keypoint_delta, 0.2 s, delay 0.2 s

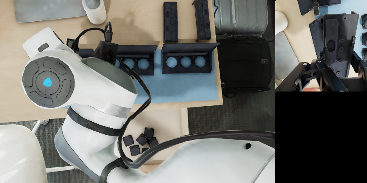R -155 635 119, -14 96 25, -16 23 -96, 49. Camera 793, 4 100 7, 100 -4 0

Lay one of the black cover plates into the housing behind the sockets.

R465532482479505467501490543
